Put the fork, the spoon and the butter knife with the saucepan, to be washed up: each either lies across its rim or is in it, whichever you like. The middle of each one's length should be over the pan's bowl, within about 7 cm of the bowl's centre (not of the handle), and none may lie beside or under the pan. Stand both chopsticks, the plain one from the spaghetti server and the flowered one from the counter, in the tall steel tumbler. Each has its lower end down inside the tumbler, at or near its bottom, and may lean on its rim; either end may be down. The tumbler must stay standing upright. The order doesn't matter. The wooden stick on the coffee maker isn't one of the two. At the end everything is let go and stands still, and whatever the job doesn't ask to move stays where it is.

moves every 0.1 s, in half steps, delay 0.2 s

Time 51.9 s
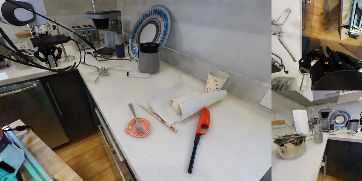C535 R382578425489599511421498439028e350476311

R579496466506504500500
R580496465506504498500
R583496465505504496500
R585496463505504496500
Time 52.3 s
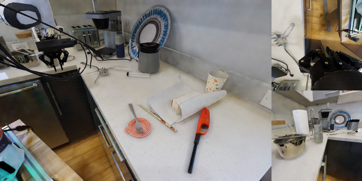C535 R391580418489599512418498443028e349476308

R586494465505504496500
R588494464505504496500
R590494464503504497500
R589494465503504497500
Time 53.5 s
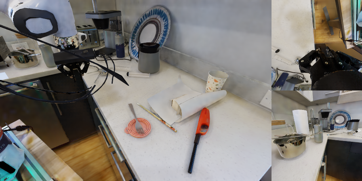C535 R427583393491598516409499458028e349477307

R611496467500504497500
R613496465497504497500
R615496464497504497500
R616496463497504497500
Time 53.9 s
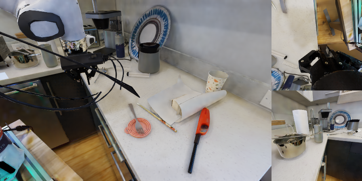C535 R438584385492598517407499463028e352476309

R618496461497506497500
R618498459497506497500
R619498457497504497500
R621498456496504498500
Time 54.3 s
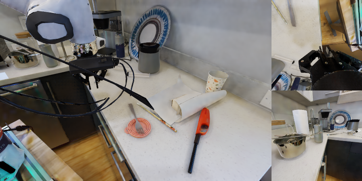C535 R449585378493598518405499469028e357475312

R621500456496504498500
R621502456496504498500
R619504457496504498500
R618504459497504500500
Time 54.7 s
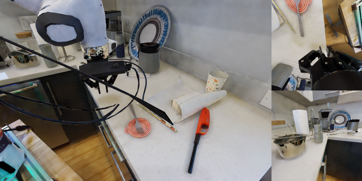C535 R462585370495598518404500474028e363474315

R616506460
R615508461500500500500
R592506475
R585506479
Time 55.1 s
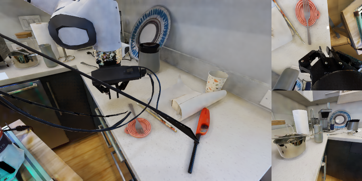C535 R474587362496598517402500478028e370475320

R578506483
R573506484498496501500
R565504486
R559508491
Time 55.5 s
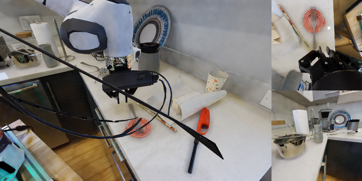C535 R482589357497598517402500479028e377476324

R551508495
R548508498
R544508499
R544506499
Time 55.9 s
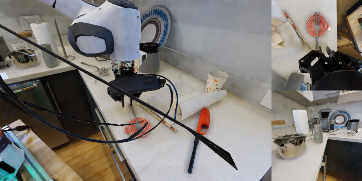C535 R487591354496599517402500480028e381476327

R544506499
R545506500
R542504503
R539500506
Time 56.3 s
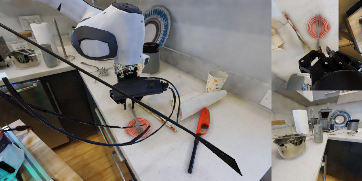C535 R488593353496599517402499480028e383477328

R536496505
R535494507
R533492508
R529494506
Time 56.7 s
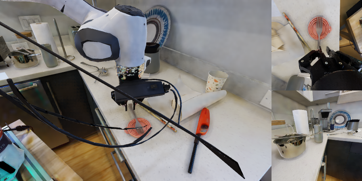C535 R489594352495599517402499479028e385478329

R521494506
R512496505
R504496505
R498498504
